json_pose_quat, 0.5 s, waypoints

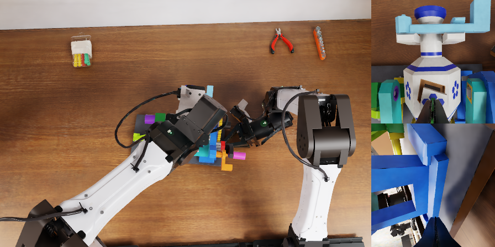R 305 -101 31, -27 89 -37, 0 -38 -92, 0. L 326 9 178, 59 -8 -81, -15 -99 -2, 3. Camera 33 35 906, 36 -2 -93, -4 -100 1
{"right": {"position": [0.305, -0.101, 0.031], "rotation": [0.551, -0.823, -0.075, 0.111], "gripper": 0.000}, "left": {"position": [0.326, 0.009, 0.178], "rotation": [0.016, 0.947, -0.074, 0.311], "gripper": 0.003}}

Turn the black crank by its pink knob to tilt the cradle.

{"right": {"position": [0.305, -0.100, 0.031]}, "left": {"position": [0.330, 0.009, 0.178], "rotation": [0.020, 0.947, -0.064, 0.315], "gripper": 0.000}}
